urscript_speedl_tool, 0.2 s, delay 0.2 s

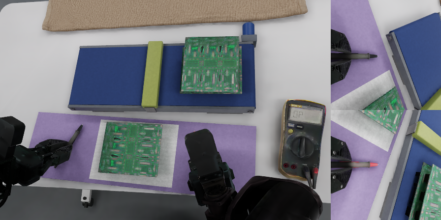R -32 732 155, -15 82 56, 97 0 26, 13. L -388 735 196, 29 82 50, 87 0 -50, 12. Camera 752, -16 92 35, 99 17 0

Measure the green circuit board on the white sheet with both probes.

speedl(in_tool([0.019, 0.005, -0.008, 0.00, 0.02, 0.01]), a=5) # right
rq_move(255) # right
speedl(in_tool([0.019, -0.011, -0.008, 0.01, 0.03, 0.00]), a=5) # left
rq_move(255) # left
